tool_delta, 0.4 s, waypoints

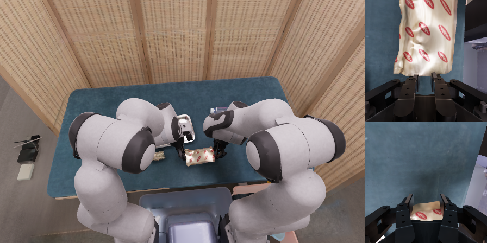R 156 1057 488, -23 95 -22, 10 -20 -97, 42. L -6 1067 475, 28 91 -30, 12 -34 -93, 18. Camera 1130, -1 84 54, 100 1 0

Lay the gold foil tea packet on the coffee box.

R382389437498503493499 L440414371500501496500
